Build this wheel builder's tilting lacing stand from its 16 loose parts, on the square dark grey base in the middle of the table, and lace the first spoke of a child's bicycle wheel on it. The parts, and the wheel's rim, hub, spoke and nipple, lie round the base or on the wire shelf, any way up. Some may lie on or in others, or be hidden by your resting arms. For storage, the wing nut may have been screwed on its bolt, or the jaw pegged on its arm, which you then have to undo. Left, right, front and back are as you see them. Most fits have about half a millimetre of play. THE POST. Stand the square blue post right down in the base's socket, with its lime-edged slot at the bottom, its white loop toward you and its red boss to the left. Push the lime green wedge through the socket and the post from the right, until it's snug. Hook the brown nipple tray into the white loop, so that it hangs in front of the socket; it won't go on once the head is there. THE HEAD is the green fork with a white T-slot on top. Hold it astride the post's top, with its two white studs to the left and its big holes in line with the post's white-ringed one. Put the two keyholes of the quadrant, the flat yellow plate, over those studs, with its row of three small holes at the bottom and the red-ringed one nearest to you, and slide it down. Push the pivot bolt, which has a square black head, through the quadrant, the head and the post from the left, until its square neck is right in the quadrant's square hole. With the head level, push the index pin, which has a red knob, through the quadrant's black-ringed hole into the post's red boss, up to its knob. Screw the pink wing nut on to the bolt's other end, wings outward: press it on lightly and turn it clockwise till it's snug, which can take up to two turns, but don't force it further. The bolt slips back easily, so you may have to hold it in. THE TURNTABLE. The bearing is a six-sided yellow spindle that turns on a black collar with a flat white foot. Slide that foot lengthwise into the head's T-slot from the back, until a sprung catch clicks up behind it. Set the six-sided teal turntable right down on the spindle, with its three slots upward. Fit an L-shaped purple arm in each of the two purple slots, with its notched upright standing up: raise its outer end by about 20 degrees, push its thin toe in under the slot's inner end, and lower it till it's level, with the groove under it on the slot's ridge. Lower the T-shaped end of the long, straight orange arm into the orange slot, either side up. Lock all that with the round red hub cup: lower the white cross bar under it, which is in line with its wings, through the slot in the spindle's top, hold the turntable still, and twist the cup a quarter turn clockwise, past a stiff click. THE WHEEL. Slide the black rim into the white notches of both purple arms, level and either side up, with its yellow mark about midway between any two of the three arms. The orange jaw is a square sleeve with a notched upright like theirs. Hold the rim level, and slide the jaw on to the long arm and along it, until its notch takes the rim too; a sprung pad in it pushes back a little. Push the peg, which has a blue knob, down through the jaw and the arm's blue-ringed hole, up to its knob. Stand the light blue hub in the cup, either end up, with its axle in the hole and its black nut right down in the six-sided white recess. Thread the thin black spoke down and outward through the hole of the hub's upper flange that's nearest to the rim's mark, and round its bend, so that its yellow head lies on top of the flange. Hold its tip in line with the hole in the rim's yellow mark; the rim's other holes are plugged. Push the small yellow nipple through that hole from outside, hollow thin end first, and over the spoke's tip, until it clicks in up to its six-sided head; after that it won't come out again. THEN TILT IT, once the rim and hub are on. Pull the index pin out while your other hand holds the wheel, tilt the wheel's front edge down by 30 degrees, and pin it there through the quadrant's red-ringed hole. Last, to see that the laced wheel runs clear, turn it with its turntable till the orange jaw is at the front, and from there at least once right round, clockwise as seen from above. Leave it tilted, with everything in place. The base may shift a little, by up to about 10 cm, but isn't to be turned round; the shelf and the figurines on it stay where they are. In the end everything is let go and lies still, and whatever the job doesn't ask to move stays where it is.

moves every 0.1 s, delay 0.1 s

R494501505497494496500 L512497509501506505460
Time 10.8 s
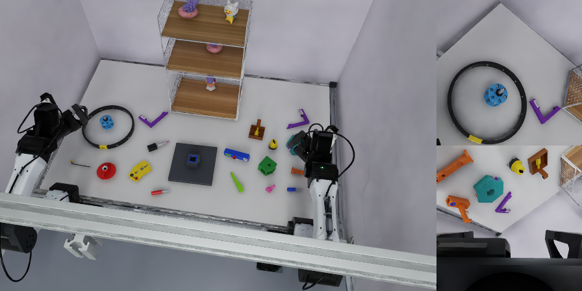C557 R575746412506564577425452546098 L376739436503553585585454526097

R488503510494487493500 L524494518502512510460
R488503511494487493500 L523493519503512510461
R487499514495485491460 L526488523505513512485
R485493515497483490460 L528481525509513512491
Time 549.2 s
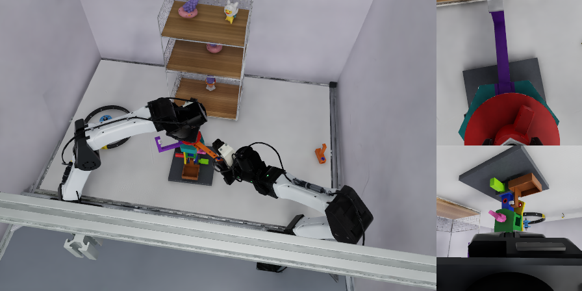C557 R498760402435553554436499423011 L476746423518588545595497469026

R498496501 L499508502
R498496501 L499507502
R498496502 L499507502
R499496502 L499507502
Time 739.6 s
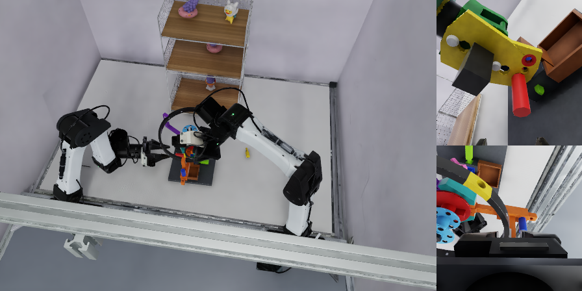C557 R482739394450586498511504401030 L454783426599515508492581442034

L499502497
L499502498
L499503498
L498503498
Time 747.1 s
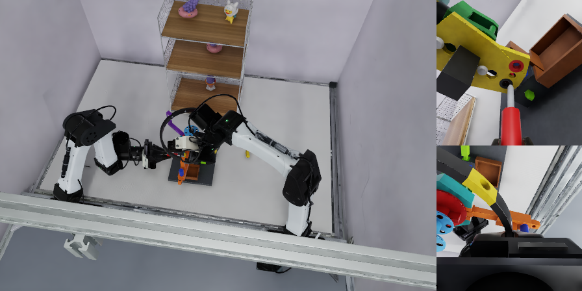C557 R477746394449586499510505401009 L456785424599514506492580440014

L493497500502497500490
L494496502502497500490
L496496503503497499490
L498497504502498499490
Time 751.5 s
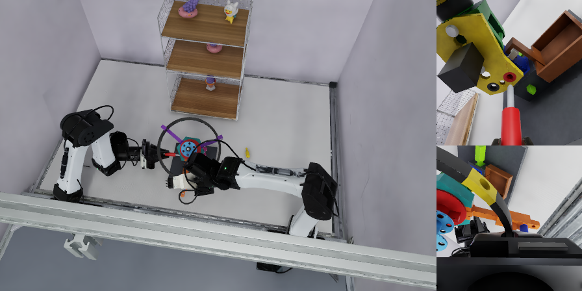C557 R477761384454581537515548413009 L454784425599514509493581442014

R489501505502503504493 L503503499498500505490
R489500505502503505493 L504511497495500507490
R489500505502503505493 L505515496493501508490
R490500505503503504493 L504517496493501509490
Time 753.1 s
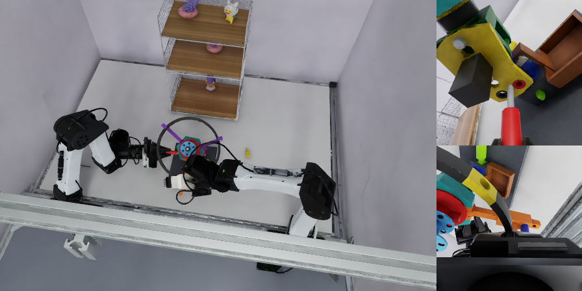C557 R475761385453579540510550414009 L456782425598517510491582443014

R496498500 L500503499
R496498500
R496498500
R497498500
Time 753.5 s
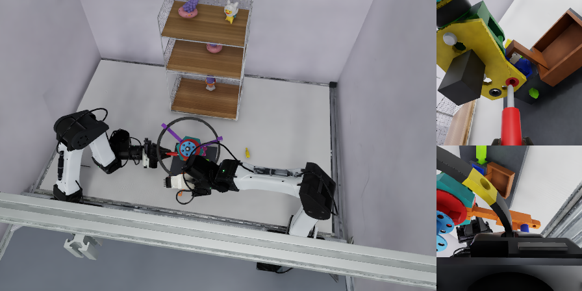C557 R475761385453579540510550414009 L455784425598519509490581442014

R497498500
R497498500
R497498501
R497498500
R497497500 L500498500500501498490
R497497500 L500499500
R497497500 L501499500
R497497500
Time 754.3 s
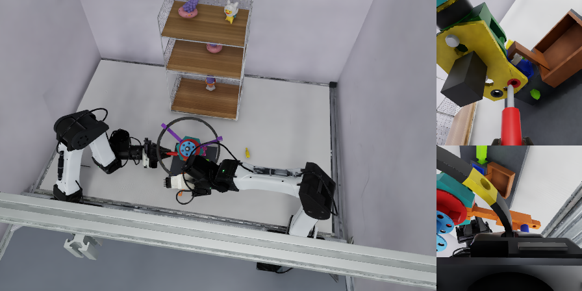C557 R475762385453579540510550414009 L456783425598518509491581442014

R498497500 L501503499
R498497500 L500505499499501499490
R498497500 L500504499
R498497500 L502503499
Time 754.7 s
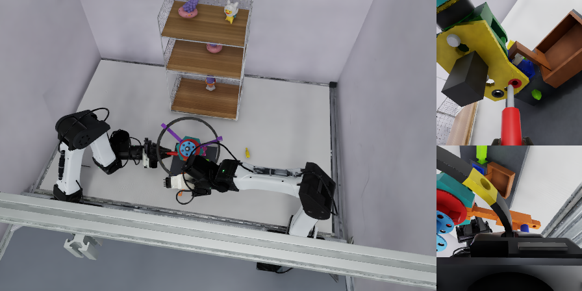C557 R475762385453579540511550414009 L456783425598517510491581442014

R498498500 L503501499
R498498500 L504500499
R498498500 L504502498
R498497500 L505502497
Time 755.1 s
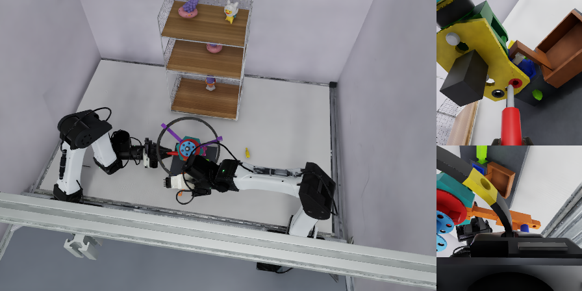C557 R475762385453579540511550414009 L456783425598516509492581442014

R498497500 L505503497
R498498500 L506502498
R498498500 L508502498
R498497500 L509502497
R498498500 L511502496
R498498500 L511502496
R498498500 L510502496
R498498500 L510502497
R498498500 L510502497
R498498500 L510502496
R498498500 L510502496
R498498500 L510502496
R498498500 L510502497
R498498500 L507501497500502500490
R498498500 L504500497500502499490
R498498500 L502500498500503498490
R498498500 L500501498
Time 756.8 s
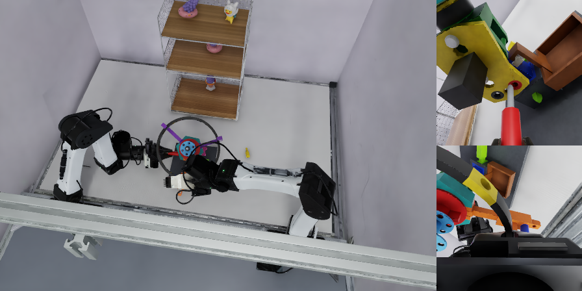C557 R475761385453579540510550414009 L457784425598516509492581441014

R498498500 L498503499
R498498500 L497503498
R498498500 L498503497
R499498500 L498502497
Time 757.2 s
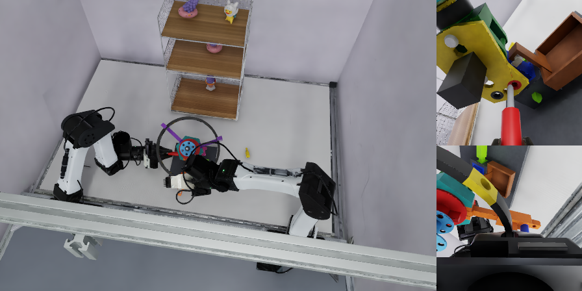C557 R475761385453579540511550414009 L457784425599514509493581442014

R499498500 L498502498
R499498500 L499502498
R499498500 L499502498
R499498500 L499502499
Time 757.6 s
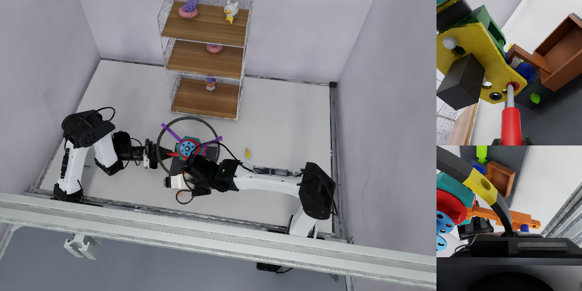C557 R475761385453578540511550414009 L457784424599514507492581442014

R499498500
R499498500
R499498500
R499498500
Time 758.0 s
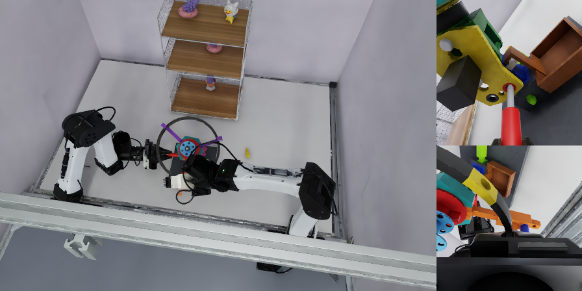C557 R475761385453578540511550414009 L457784424599514506492581442014

R499498500
L500501502
R499498500 L500502503
R499498500 L501501503
L501501502
R499498500 L502500501
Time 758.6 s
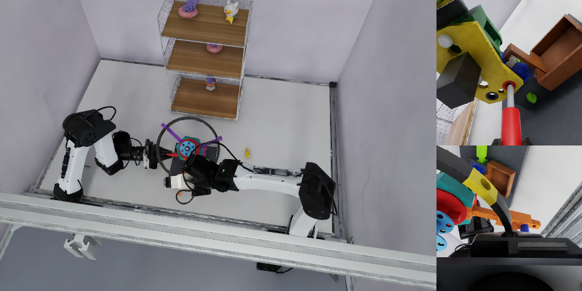C557 R475761385453578540511550414009 L457785424599514506492581442014

L502500500
L502500500
hold
hold
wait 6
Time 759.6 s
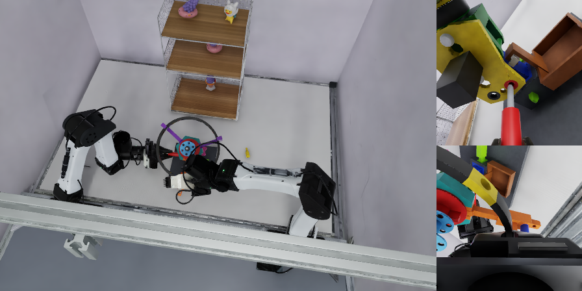C557 R475761385452578540511550414009 L457785425599514507492581442014

hold
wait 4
L501501499
L502501499
L503501498
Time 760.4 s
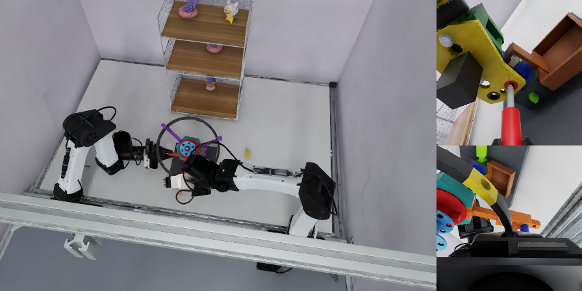C557 R475761385452578540511550414009 L457785425599514507492581442014

L504501499
L504502499
L504501499
L504501499
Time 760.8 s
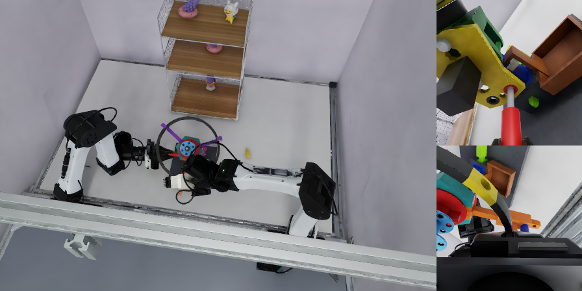C557 R475761385452578540511550414009 L458785424599514507492581442014

L504501499
L503501500
L502502499
L501502499
